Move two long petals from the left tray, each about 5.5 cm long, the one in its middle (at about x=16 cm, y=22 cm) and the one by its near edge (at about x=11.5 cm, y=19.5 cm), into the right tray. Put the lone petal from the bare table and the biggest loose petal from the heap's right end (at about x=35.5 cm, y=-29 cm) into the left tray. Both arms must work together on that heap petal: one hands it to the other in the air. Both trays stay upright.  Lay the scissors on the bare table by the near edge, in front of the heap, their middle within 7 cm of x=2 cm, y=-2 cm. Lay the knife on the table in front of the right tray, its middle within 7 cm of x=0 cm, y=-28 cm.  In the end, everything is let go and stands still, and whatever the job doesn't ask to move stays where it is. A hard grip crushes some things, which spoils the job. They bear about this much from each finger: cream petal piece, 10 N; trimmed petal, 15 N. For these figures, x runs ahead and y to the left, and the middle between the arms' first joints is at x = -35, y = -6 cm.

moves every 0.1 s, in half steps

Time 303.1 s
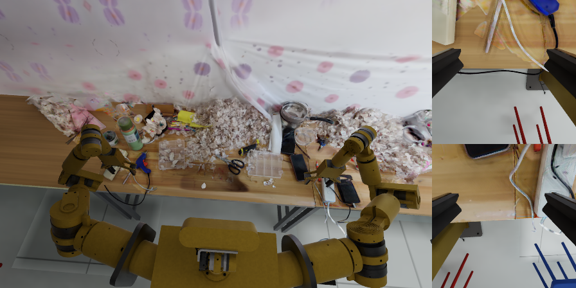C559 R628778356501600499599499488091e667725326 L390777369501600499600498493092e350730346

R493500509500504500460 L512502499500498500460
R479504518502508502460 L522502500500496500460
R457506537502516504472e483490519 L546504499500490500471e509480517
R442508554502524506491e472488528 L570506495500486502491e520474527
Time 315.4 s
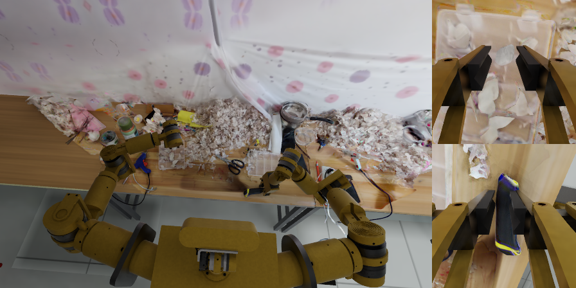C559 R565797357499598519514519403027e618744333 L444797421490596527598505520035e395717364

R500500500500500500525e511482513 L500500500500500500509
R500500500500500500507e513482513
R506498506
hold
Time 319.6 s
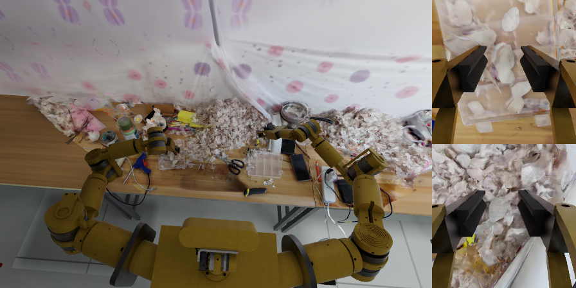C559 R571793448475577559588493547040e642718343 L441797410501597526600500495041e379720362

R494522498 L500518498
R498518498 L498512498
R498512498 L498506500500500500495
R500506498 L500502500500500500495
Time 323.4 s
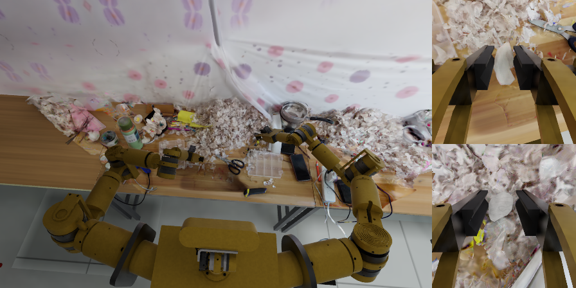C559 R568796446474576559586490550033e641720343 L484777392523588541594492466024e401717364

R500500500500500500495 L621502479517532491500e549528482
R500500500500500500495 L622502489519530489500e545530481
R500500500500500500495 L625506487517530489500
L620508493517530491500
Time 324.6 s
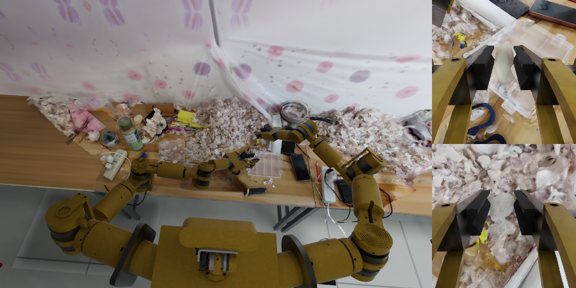C559 R567791445474577559586491550029e642717344 L559782396569559542553499415024e426725353

R500484502 L563534518e563504461
R502492502 L555536510
L549538509
L536532505
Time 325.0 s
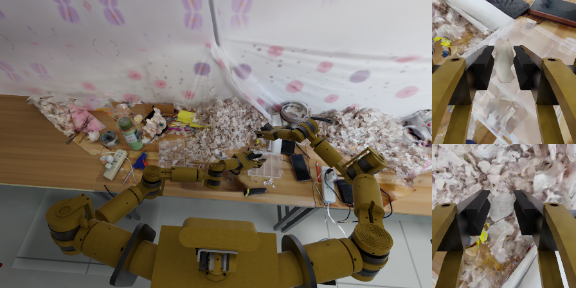C559 R567789445474577559586491550029e642717344 L569789400569559542553499415024e437725345

L524526502
L512518497
L504510498
L500504498500502500514e499490508
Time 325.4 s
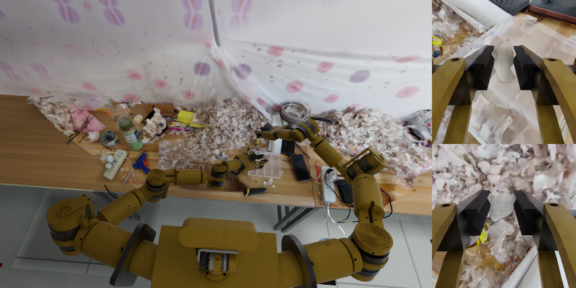C559 R567789445474577559586491550029e642717344 L572793400569559542553499415024e442726341

L500502498500502500514e497488510
L498500504502500502509
L498500504
hold
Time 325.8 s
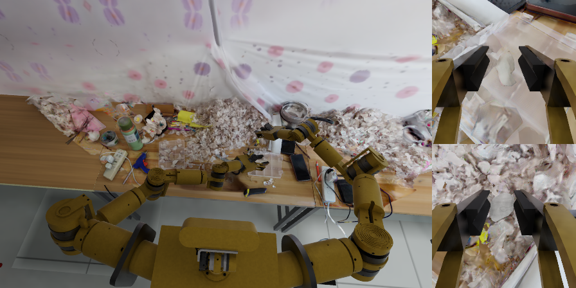C559 R567789445474577559586491550029e642717344 L573793399569559541552499414037e442724342

hold
hold
R498494494498500506500 L494490498
R497488488497500510500 L490478497
R502472476493502519500 L476456496502502496500
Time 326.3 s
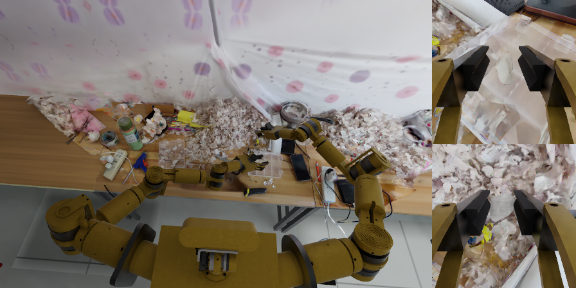C559 R566786443469576557586497550029e646716342 L572790397570559541551499414037e438724345

R497458464492502529500 L462438497
R497448460490502535500 L442428506501504490500
R491442455489504541500 L434418509503508482500
R481438457487504543500 L419426520504510478513
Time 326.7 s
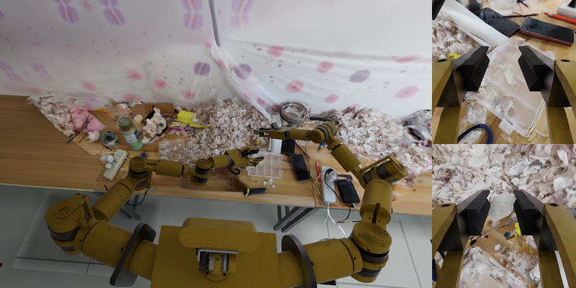C559 R561773434448568552583526548029e657717336 L561773397578550538546496411039e419725355

R475442458487502541500 L412432524504510474513
R471440460487502541500 L406438529502510474508
R469440460487502543500 L408440527502510474500
R467442460487504543500 L408440529504510474500
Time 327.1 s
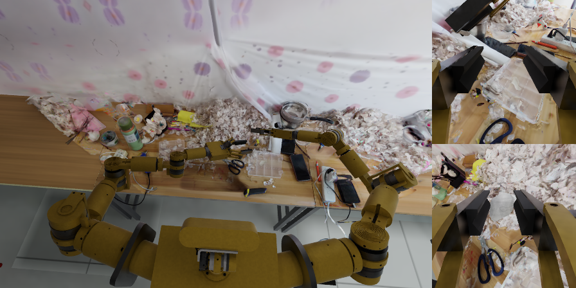C559 R553758425429552547570557544029e664720330 L544756400590531531536490407049e392731358

R467446456485502543500 L408440527504510474500
R463452459488500535500 L418448528504508476500
R461460461490502529500 L427456523503508480500
R455466461493500517500 L451472516501506488500
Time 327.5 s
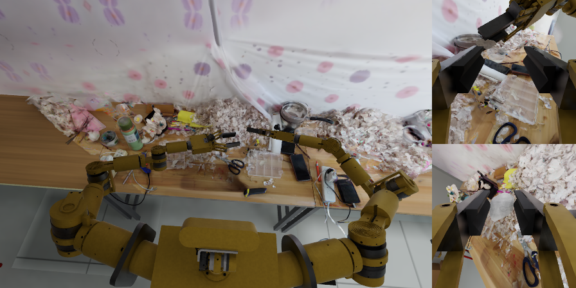C559 R545747417418536545554576537029e667724325 L529744403596513524526488404049e375733354

R453478461496500506500 L467484514501502492500
R454478469 L486494507
R458482473 L496504502
R471486482
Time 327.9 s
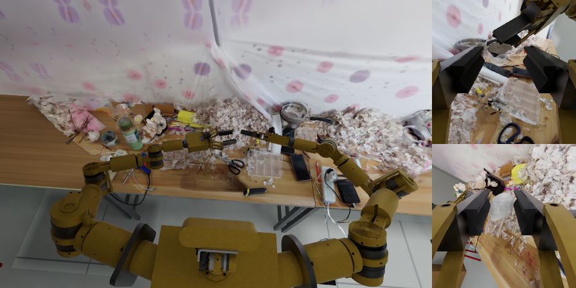C559 R537744412418535545553577536029e666723326 L526742405597510524525487404049e372733353

R481488487
R492496495
hold
hold
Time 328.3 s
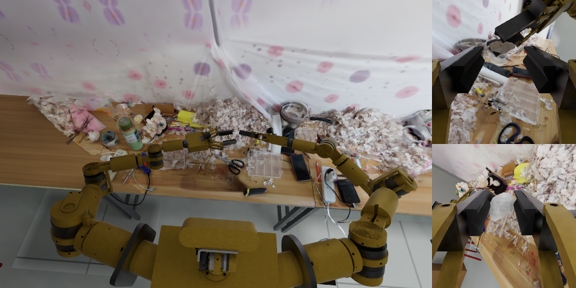C559 R535742410418535545552577536029e666723327 L526742405597510524525487404049e372733353

hold
R494500496
R488498495
R481496491
R475496490
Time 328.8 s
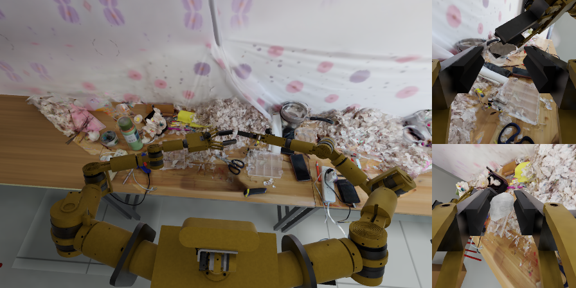C559 R532742409418535545553577536029e665723328 L526742405597510524525487404049e372733353

R473496490
R473496490
R477496492
R479496493
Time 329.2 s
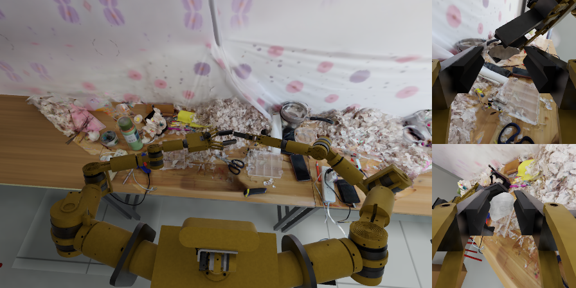C559 R528742408418535545553577536029e662723329 L526742405597510524525487404049e372733353

R482498495 L500500500500500500495
R484496495 L500500500500500500495
R488496495 L500500500500500500495
R490498497 L500500500500500500495
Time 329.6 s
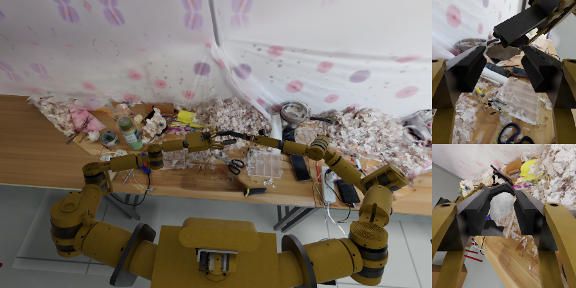C559 R525741407418534545552577536029e660724331 L526742405597510524525487404044e372733353

R494500498 L500500500500500500495
L500500500500500500495
L500500500500500500495
L500500500500500500495
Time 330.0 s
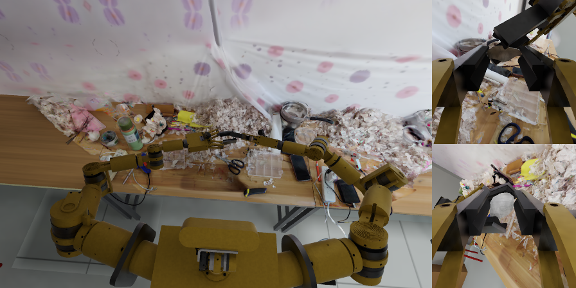C559 R524741407418534545552577537029e660724331 L526742405597510524525487404036e372733353

hold
hold
hold
L500500500500500500495
L500500502500500500495
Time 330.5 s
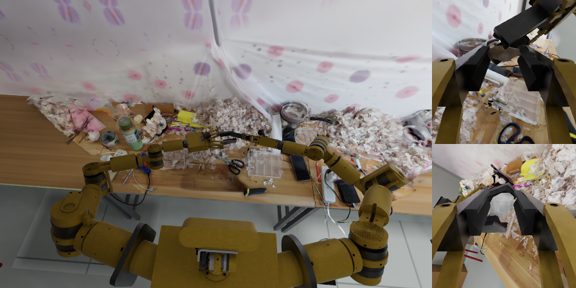C559 R524741407418534545552577537029e660724331 L526742405597510524525487404035e372733353

R500500500500500500514 L500500500500500502495
R500500500500500500510 L500498500500500500508
R500498500500500500505
hold
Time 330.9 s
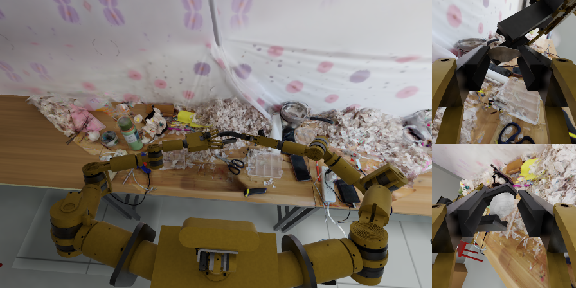C559 R524741407418534545552577536039e660724331 L526742405597511524525487404034e372733353

R504498500
R508496497
R522492494
R531488492
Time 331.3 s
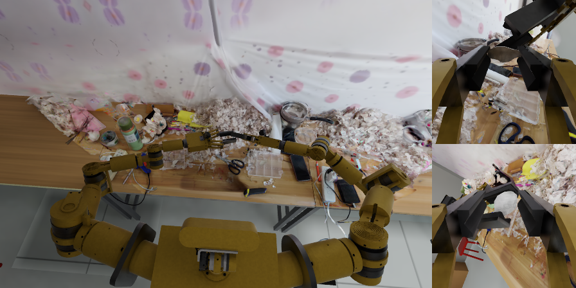C559 R526739405417534545552577537039e662722330 L526742405597511524525487404034e371733353

R549482486 L489498493
R563474481 L479498487
R569484479502498494500 L454504477496496504500
R566496475501494488500 L434508471491490509500
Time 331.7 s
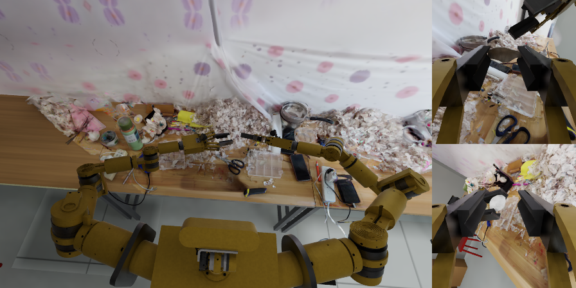C559 R536734401417535544552576538039e671717325 L522742402596512525526486404034e367733352

R545524479500486472505 L416520468481480517500
R523548484499480460505 L406532469476472524500
R495552490501472456500 L404536469470468528500
R481564493502468450500 L404540471466464530500
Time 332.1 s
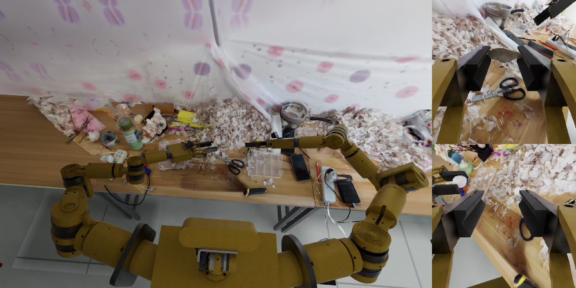C559 R543749396427562528567556549042e664711332 L498751397582539542554475419033e359732347

R471564492502468450500 L410534470468464530500e710728383
R469566488502466450500 L419540462462464529500
R469568486500466450500 L394592445436452529500e904664347
R469570486500466448500 L368652421412446534500e810558410
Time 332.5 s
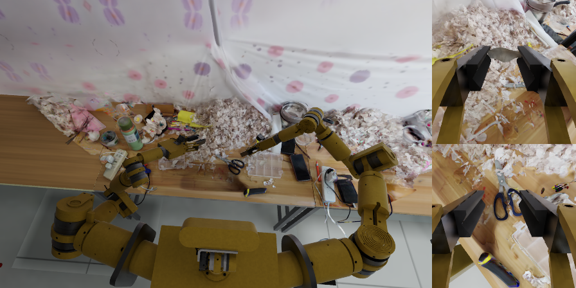C559 R541764394449585515571531564042e643707346 L485746403564550558573484434033e390755338

R469572486500466448500 L374662421411446538500e711486475
R469572484500466448500 L396616453426450537500e622446527
R471572484501470454500 L426556507456460531500
R471570482499474462500 L420546536466462532500
